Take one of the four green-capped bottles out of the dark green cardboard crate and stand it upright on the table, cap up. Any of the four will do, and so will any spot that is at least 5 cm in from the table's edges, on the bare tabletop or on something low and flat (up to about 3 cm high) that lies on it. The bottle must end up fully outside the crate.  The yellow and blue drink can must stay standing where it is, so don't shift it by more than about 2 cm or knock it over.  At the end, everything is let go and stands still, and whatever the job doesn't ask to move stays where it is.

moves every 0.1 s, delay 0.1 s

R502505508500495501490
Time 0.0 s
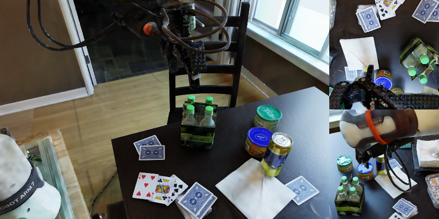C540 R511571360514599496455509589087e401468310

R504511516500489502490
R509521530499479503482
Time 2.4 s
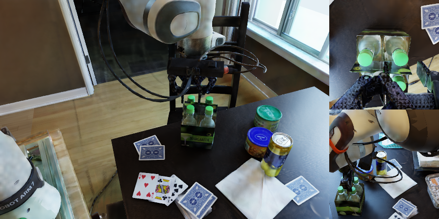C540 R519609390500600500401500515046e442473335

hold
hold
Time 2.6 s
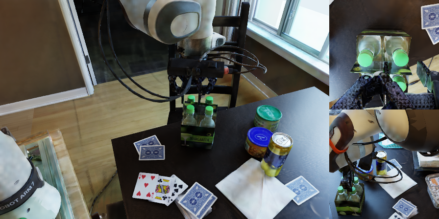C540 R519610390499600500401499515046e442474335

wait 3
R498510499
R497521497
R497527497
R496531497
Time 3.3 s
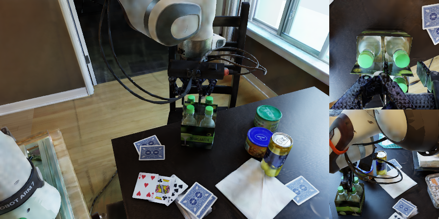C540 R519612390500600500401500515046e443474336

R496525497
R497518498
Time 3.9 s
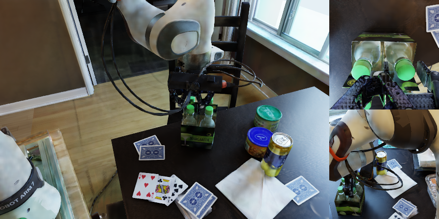C540 R519619390499600500401499515046e447477339

R497500498
R497500498
R497500498500500499460
R497501498500500499460
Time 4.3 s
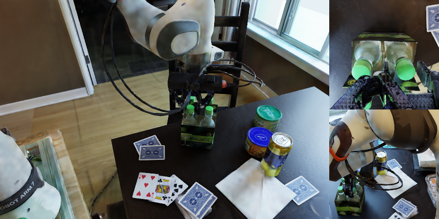C540 R519619390499600500401499515046e447477339

R497500498500500500460
R498499499500500500466
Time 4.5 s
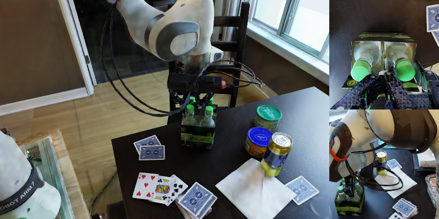C540 R519620390500600500401500515029e447477339

R499498499500500500474
R499498499500500500475
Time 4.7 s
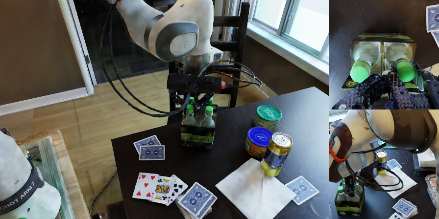C540 R519620390500600500401500515025e447477339

R497493496499500501475
R496488493498500502490
R496478494
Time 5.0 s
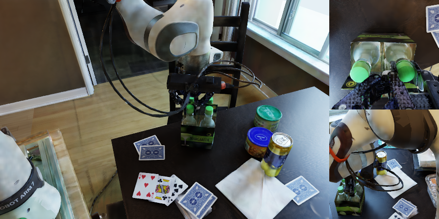C540 R519620390500600500401500515025e447477339

R497468495
R498458496
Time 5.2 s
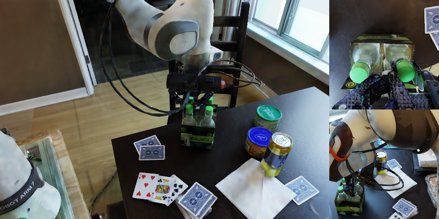C540 R518618389499600500401499515025e446476338

R498451497
R499447497
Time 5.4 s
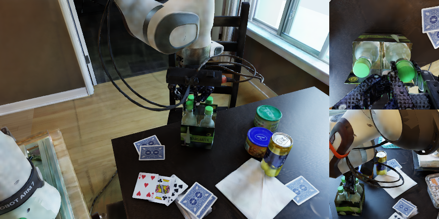C540 R518614389499600500401499515025e443474336

R499446497
R500446498
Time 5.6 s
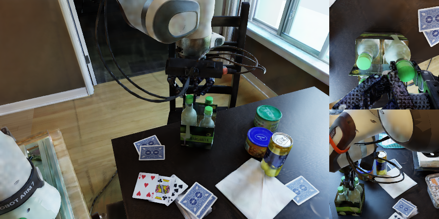C540 R518607389499600500401499515025e440472333

R501446498
R501450495
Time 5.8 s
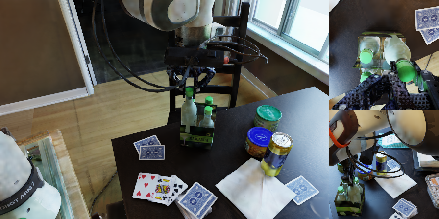C540 R517600388499600500401499515025e436471331

R501453492499500500490
R501467492
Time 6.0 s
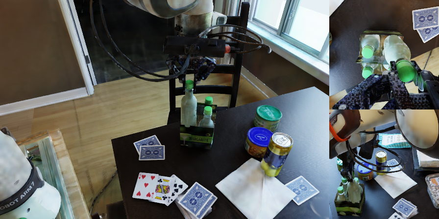C540 R517595388499600500401499515025e433470329

R502478493
R503488494
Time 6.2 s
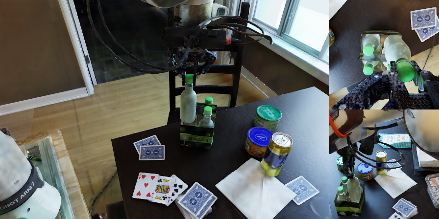C540 R517589388499600501401499515025e430469326

R503493495
R503495496
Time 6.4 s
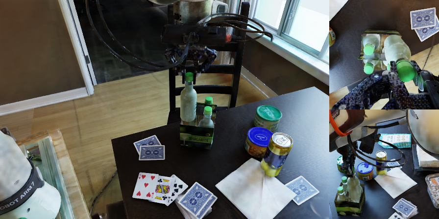C540 R517588387499600501401499515025e429468326

R504494497
R505494498
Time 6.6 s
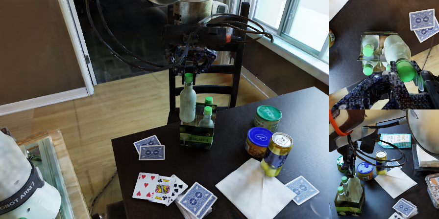C540 R516588387499600500401499515025e429468326

R505494499
R503496500
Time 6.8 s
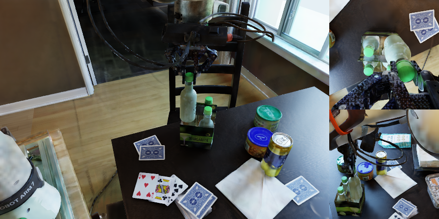C540 R517588386498600500401499515025e429468326

hold
hold
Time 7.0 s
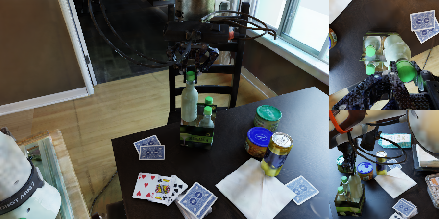C540 R517587386499600500401499515025e429468326

hold
hold
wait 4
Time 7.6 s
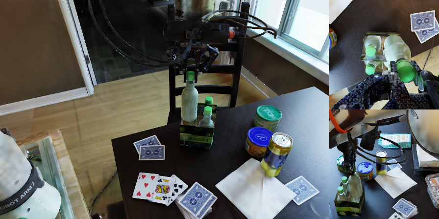C540 R518587386499600499401499515025e429468326

hold
hold
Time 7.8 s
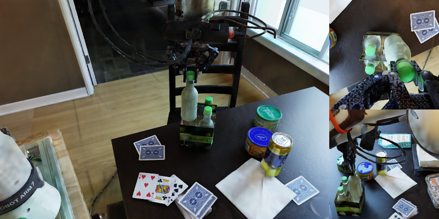C540 R517587386499600499401499515025e429468326

hold
R501502487
R502502475
R504509458
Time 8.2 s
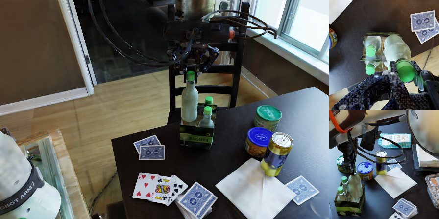C540 R518587386499600499401499515025e429468326

R504514445
R503527444
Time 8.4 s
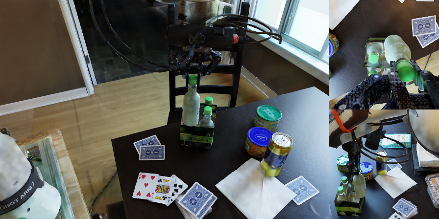C540 R519588380498600498401498516025e429468325

R503539450502499498490
R502552464503498497490
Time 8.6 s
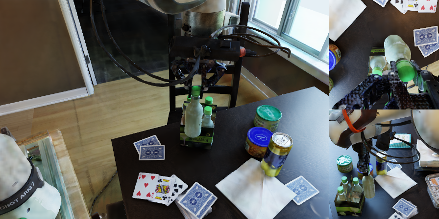C540 R520592371497600498401498516025e429468323

R501561476502498497490
R501562487502498498490
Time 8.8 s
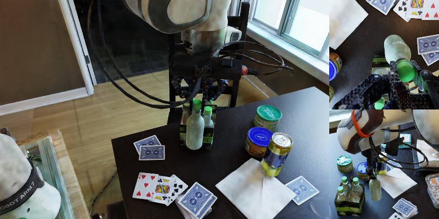C540 R520598365498600499401498516025e431469323

R502560494
R503549497
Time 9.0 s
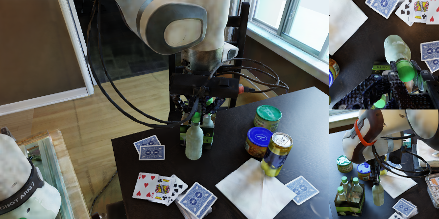C540 R520607363499600499401499515025e435470325

R504539499
R504526499
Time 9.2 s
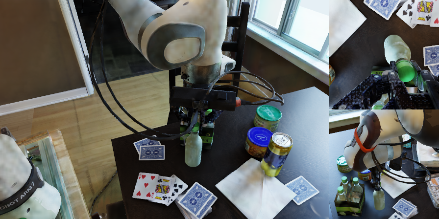C540 R519613363499600498401499515025e439471327

R504517500
R504510500502501498490
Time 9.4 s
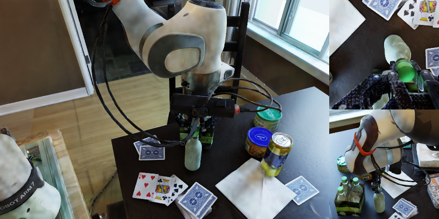C540 R519618363498600498401499514025e442472329

R504506500502501498490
R504504500
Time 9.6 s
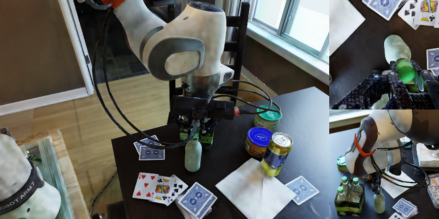C540 R519619363498600498401499514025e443473330

R504503500
R503503500
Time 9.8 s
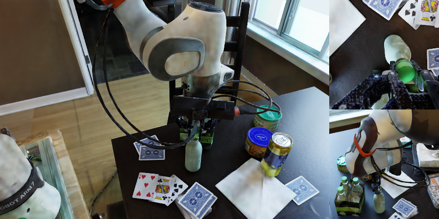C540 R520619363499600498401499514025e443473330

R502503499
R500503499
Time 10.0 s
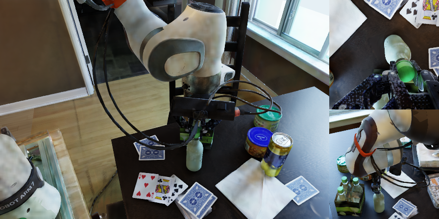C540 R520619363499600499401500515025e443473330

R499502500
R498501501
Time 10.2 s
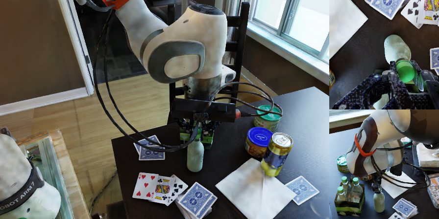C540 R521620362500600500401500516025e444473330

R498500502
hold
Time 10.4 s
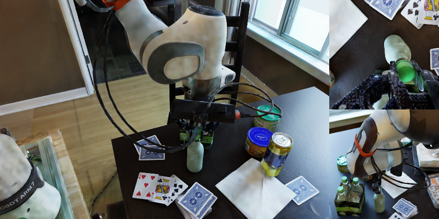C540 R521620362500600500401500515025e444473330

hold
hold
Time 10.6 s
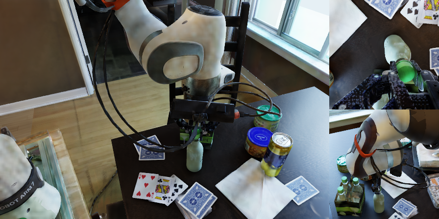C540 R520620363500600500401500515025e444473330

hold
hold
R500499499500500500527
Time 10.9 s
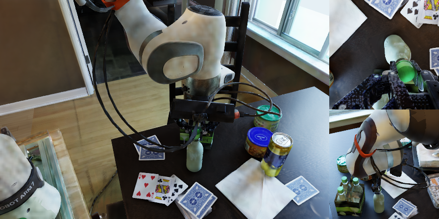C540 R520620363500600500401500515025e444473330

R500499499500500500527
R500499500500500500540
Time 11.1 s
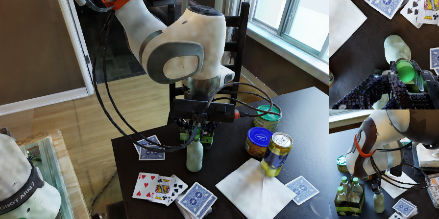C540 R521620363500600500401500515029e444473330

R500499500500500500537
R499493500500500500540
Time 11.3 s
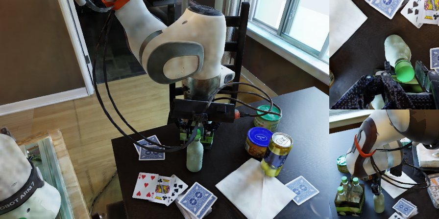C540 R521620363500600500401500515046e444473330

R499487500500500500536
R499471499500500500528
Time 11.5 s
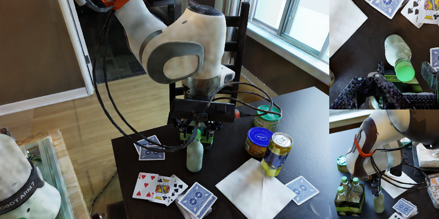C540 R521620363501600500401500515064e443473330

R498457499500500501519
R496448497499500502510
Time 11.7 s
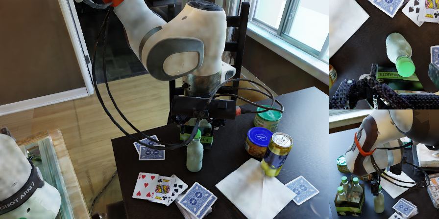C540 R521617363501600501401501515081e441472329

R497443497
R497458496
